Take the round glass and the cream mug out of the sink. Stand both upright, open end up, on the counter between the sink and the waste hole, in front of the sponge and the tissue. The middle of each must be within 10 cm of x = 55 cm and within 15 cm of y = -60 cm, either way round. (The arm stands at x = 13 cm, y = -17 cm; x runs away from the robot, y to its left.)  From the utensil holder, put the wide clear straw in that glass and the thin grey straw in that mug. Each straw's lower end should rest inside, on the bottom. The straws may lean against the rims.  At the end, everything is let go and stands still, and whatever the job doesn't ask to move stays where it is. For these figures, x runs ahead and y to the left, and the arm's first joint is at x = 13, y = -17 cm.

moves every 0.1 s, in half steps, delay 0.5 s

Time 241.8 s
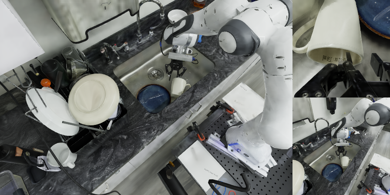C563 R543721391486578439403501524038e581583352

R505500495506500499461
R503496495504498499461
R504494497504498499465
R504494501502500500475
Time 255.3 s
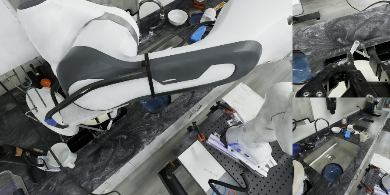C563 R465622294506598482407499462034e581555299

hold
hold
hold
hold
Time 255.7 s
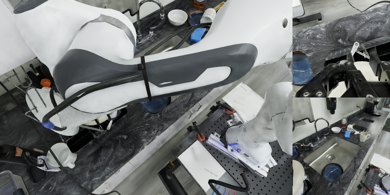C563 R465623294507598483407500463034e580556299

R504518497
R505534493500502500500
R506560489500504500500
R503580485
R501584485499504504500
R502580487499504504500
R502566489499504506500
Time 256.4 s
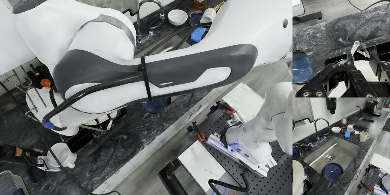C563 R465623294508598484407501463034e580556298

R500552492499504506500
R501534494499502506500
R499520496499502506500
R498510498499502506500
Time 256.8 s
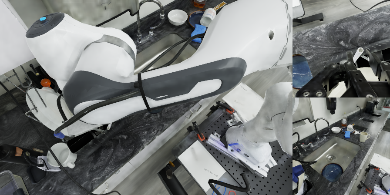C563 R466634292509598484407503464034e579556298

R498506498499502506500
R498506498499502506500
R498506498499502506500
R502504498499502504466
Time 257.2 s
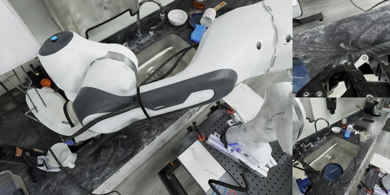C563 R466640291509598484407503464034e579556298

R504500497498502502466
R505496497498502502469
R504496497498502500479
R504496497498500500488
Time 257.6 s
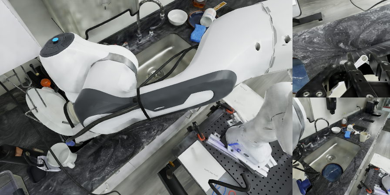C563 R465641291508598484407501464034e579556298

R502498498498500500489
R500500498498500500489
hold
hold
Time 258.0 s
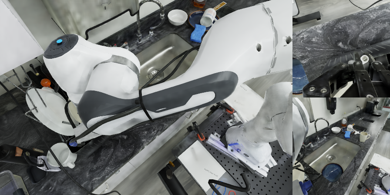C563 R466641291506599484406500465011e580555298

hold
hold
hold
hold
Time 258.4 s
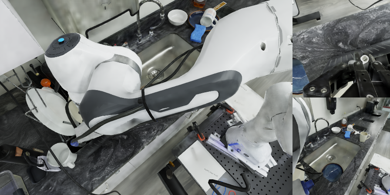C563 R466640291506599484406500465011e581555298

hold
hold
R502480498498500498490
R505458493495500497490
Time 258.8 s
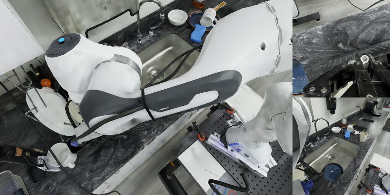C563 R466640291506598483406500465011e581555298

R510424488491500496490
R515396485488498492490
R517372484484498491490
R515362485482498491490
R516352480484498491490
R515346474488498490490
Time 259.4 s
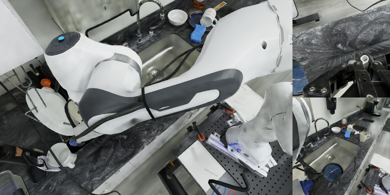C563 R466638290506598481406499466011e582555298

R538362505494500493490
R558382535499502494490
R585426585503504495490
R604460620505506495490
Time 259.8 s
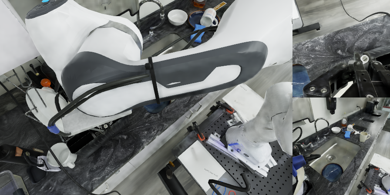C563 R468619287508596473406498466011e583554298

R619486643507506494490
R629504651509504496490
R635514652511504496490
R637520650511502496490
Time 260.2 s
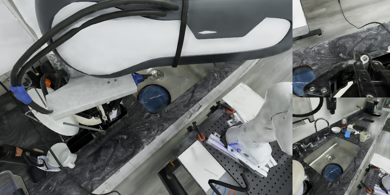C563 R474600289508595471406497466011e587552299

R634524648514502497490
R628528647514502499490
R622532647514504499490
R618534647515504501490
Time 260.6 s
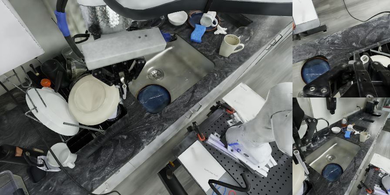C563 R488598311507596472405498469011e598549301

R616534648516504501490
R614532648516504501490
R617530645516502501490
R621530641515502501490
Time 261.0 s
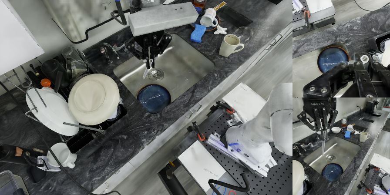C563 R506601334507597475404499472011e609546301

R630528635514502499490
R636528627514502499490
R643526620514502499490
R649524610514502499490
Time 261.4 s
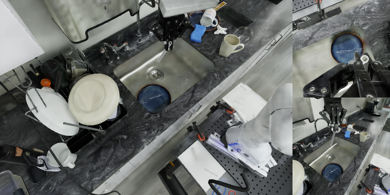C563 R523606356504598479403499476011e617545301

R655522601514502499490
R662520592514500499490
R668520582514500497490
R672518573514500497490
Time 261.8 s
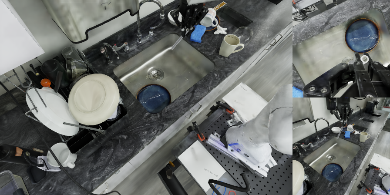C563 R542610376502599483402499478011e623545301

R674518562512500498490
R677516556512500498490
R678516551511500496490
R680514551511500496490
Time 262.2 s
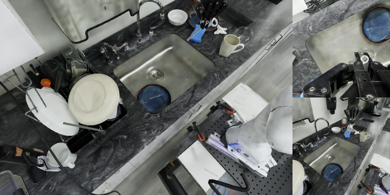C563 R565614391501599487402498481011e629546299

R680514551509498496490
R680514551509498496490
R680514553509498494490
R681514555509500494490
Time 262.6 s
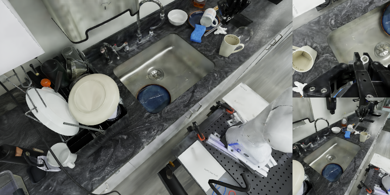C563 R592618400499599490401498483011e635546295

R678518560509500492490
R675522568506500491490
R654524575505498487490
R633526579503498487490
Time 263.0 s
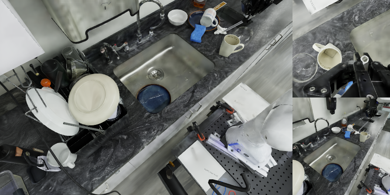C563 R618621407497600492401496484011e639547293

R594520573500498488490
R570516565500498488490
R545504552500498488490
R528494539500498488490
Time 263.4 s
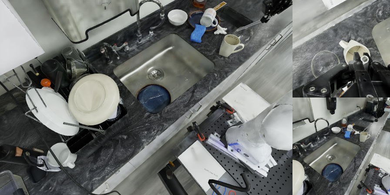C563 R643627413495600497401495485011e639547296

R520486529500498490490
R517482521501498494490
R514482518
R513482516
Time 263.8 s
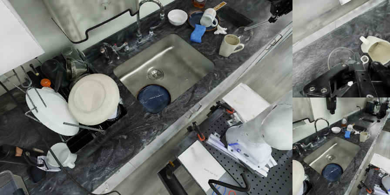C563 R654632420497600497401496485011e635547304

R511486512
R507492507
R502496502
hold
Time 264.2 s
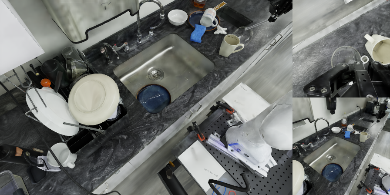C563 R655632422498600497401498485011e632547307

R499500496
R499500494
R501500494
R501498494
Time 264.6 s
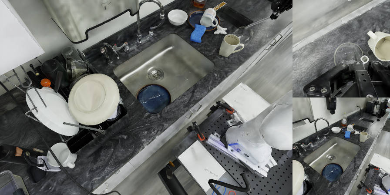C563 R656630424500600498401500484011e631547308

R499498496
hold
hold
hold
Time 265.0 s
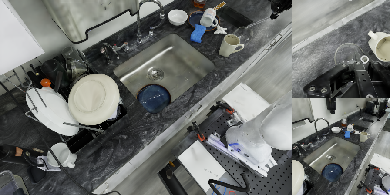C563 R656630424501600497401500484011e630547309

R496518501
R497538505
R495570507
R497598515
R500612520
R502618522
R507604523503500495490
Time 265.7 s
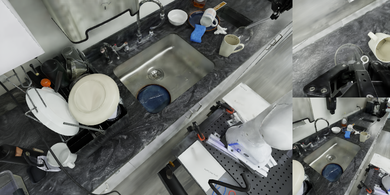C563 R656631423500600496401499485011e630547310

R509588523503500495490
R510568520505500495490
R510556518505500495490
R509538514505500497490
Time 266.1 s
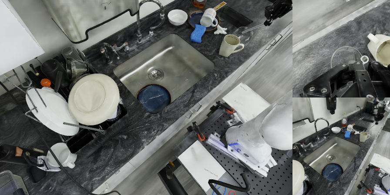C563 R654643424498600495401497484011e626548314

R508524511
R508514509
R507510507
R507510507
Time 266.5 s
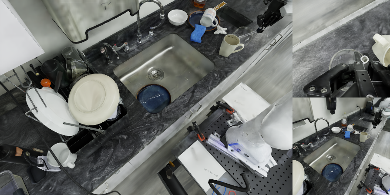C563 R654654426499600495401499484011e622549320

R506510507
R503510505504500499523
R500508502502500500523
R500506500502500500522
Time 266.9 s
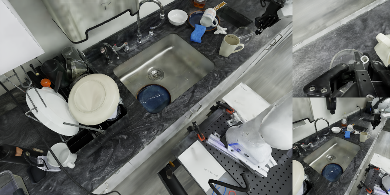C563 R654656426500600495401499484011e620550321

R500502500500500500514
R498500500500500500505
hold
hold
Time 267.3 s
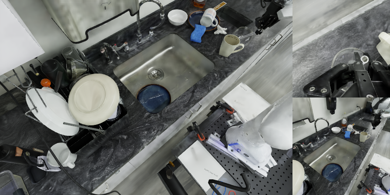C563 R655657427500600497401500484020e620550321

hold
hold
hold
hold
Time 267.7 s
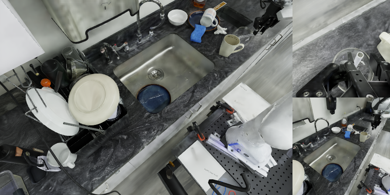C563 R655657427500600497401500484034e620549321

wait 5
R500476500
R500454502
R478414494500498500500
R457382480498494502500
R408388460499488504500
R370406441500484508500
R344432426500480510500
R334452418500478510500
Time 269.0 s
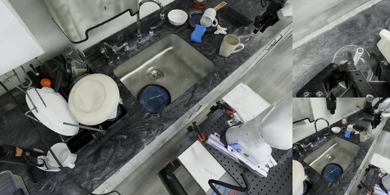C563 R655653429500600498401500484034e622549319

R333464414502476510500
R337468413502476508500
R342470414502476508500
R346470415501476506500
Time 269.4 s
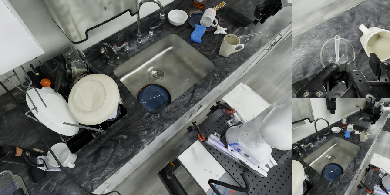C563 R639637426497600500403497476034e628547309

R350472414501476506500
R350472414499476506500
R349476410500476508500
R349478408500474508500
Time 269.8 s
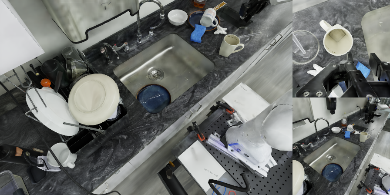C563 R612631417491600502407492464034e635547298

R350482404498474511500
R351484402498472513500
R353488399500472512500
R355490399503470514500
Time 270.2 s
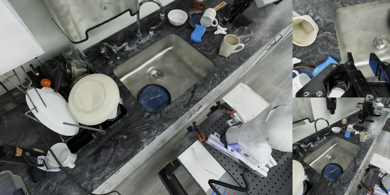C563 R588624408487599504413491451034e639547293

R356494395503470514500
R358498392503468516500
R361500388503466516500
R364504385503466516500
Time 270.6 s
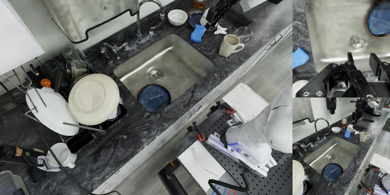C563 R564620395481598503423487438034e640548291

R370506382505462515500
R373508379505460515500
R377512376506460517500
R378516374506458517500
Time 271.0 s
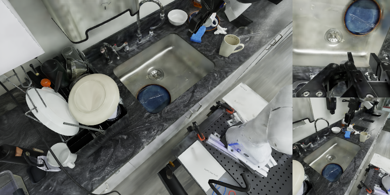C563 R541617379474597502436484425034e641548291

R380520373505458515500
R380522373505456515500
R378524374505456515500
R378524374507456515500
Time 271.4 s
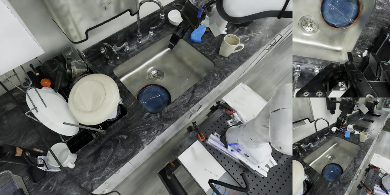C563 R520616361466594500452483414034e640548292

R376524374507456515500
R374522375507458515500
R369522378507458513500
R363522381507458513500
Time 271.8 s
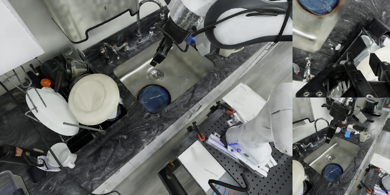C563 R501616341458591495474483405034e637547294

R352526394506462511500
R340532404506468509500
R330540427503476505500
R323548442503482504500
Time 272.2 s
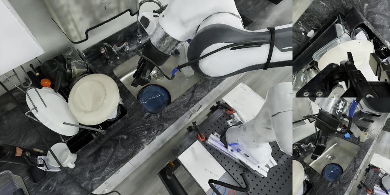C563 R484617321452587489496485401034e629546296

R333550463502488502500
R344550477502492502500
R374540485
R400532488
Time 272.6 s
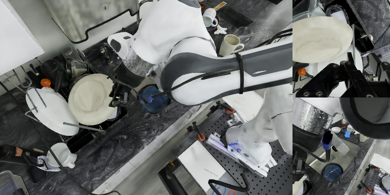C563 R465619305449584483514489402034e613546297

R435522491
R460514492
R478510492
R488510492
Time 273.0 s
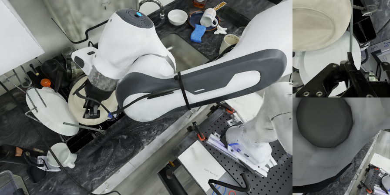C563 R444625300449584482518490402034e595549297

R492512491
R494514491
R494514493
R495510497
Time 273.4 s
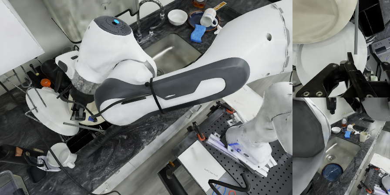C563 R437626300448584482518490402034e587552297

R498506502
hold
hold
hold
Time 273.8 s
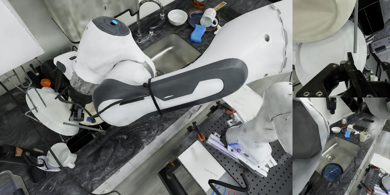C563 R436626299449584482519490402034e586553297

R504498499
R504500497
R504500497
R504500499
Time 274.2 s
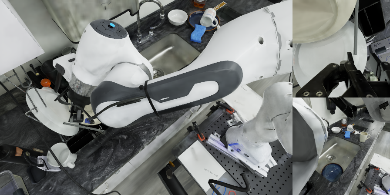C563 R436627299449584482519490402034e585553297

R504500499
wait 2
R493512497
R484528493
R469550488498502498500
R456568484
R448570486
R444564487
R449552490501502506500
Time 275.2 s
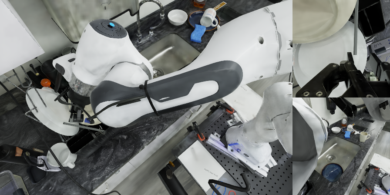C563 R436628299449584481519490402034e584554297

R453540491501502506500
R462524495502502508500
R471510498502502508500
R478502500502502508500
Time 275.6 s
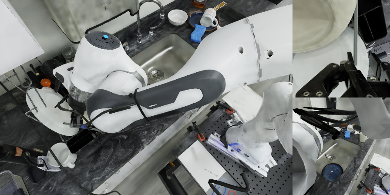C563 R432638297452585480519488403034e579556297

R482498500501502506500
R484500499501502506500
R485502499501502506500
R488504500501500504466
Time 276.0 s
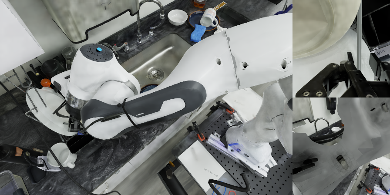C563 R429643296452585480519488402034e574559296

R492504500501500504466
R495502503500500502470
R498500502500500500480
R500500500500500500489
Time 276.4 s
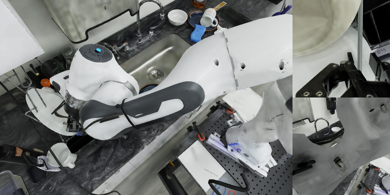C563 R428642295451585481519489402034e574560296

R500500498500500500493
R500500498500500500493
R500500500500500500493
hold
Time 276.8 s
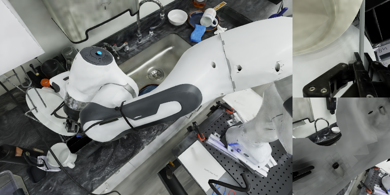C563 R427643296450584481518489402007e573560296

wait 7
R500476498500500508493
R502454498500500518493
R510420498500500529493
R524396499499500535493
R551380500499500535493
R576376503498500531493
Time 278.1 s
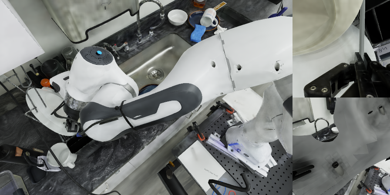C563 R426643296449584481518489402007e574560297

R595370507499500525493
R606366509500500520493
R622364520500500512493
R634366528501502504493
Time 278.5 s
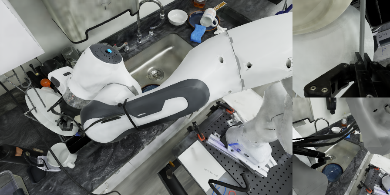C563 R423630295435574481520492402007e578557297

R656406556500508498493
R673446579500512492493
R688488600500518488493
R692512610499520486493
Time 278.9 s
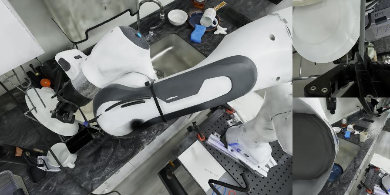C563 R432608296425564481520494402007e593550296

R692522612497522486493
R692526610497522486493
R688526611498522488493
R684526609496524489493
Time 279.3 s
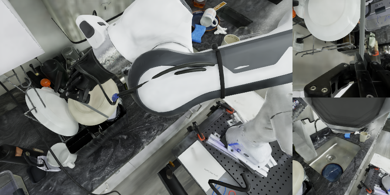C563 R449593306423561485516496401007e612546295

R676530613496526489493
R670532614496528489493
R664536615496528489493
R658538615494530491493
